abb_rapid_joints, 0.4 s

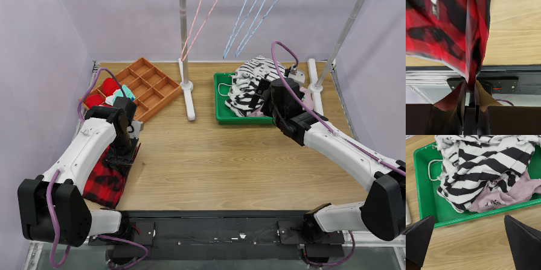R joints 25 80 56 -8 25 30, 394 -183 183, 86 -6 -50, -20 -95 -24, 95. L joints -9 78 60 -73 -5 -1, 177 291 120, -2 9 -100, -13 -99 -9, 9. Camera -103 41 855, 48 0 -88, -1 -100 0
T_ROB_R: MoveAbsJ [25.3,80.1,56.4,-8.3,25.3,30.4], vmax, fine, tool0;
T_ROB_R: g_MoveTo 94.6;
T_ROB_L: MoveAbsJ [-8.7,77.7,59.8,-72.9,-4.7,-0.6], vmax, fine, tool0;
T_ROB_L: g_MoveTo 9.2;

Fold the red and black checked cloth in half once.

T_ROB_L: MoveAbsJ [-9.2,77.1,61.1,-73.4,-5.3,-1.2], vmax, fine, tool0;
T_ROB_L: g_MoveTo 0.0;
